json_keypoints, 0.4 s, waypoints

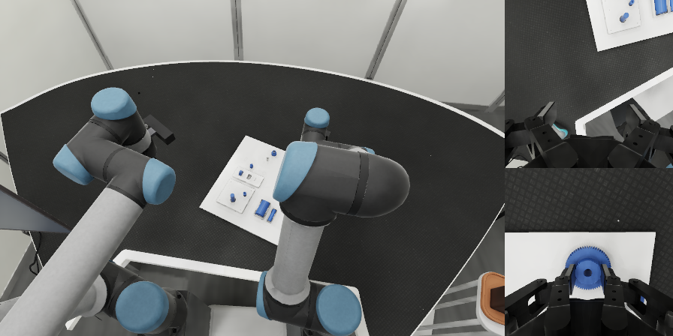R 540 -230 38, 0 0 -100, -44 -90 0, 31. L 328 246 327, 0 0 -100, -67 -75 0, 85. Camera -84 -46 1051, 52 2 -86, 2 -100 -2
{"right": {"points": [540.3, -230.8, 157.8, 551.1, -207.8, 37.9, 528.7, -253.1, 37.8]}, "left": {"points": [328.2, 246.8, 447.2, 293.4, 207.2, 327.3, 363.2, 285.5, 327.1]}}

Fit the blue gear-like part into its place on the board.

{"right": {"points": [540.6, -230.7, 182.8, 544.7, -221.5, 62.8, 535.9, -239.4, 62.8]}, "left": {"points": [328.2, 246.8, 447.1, 293.4, 207.2, 327.2, 363.2, 285.5, 327.0]}}
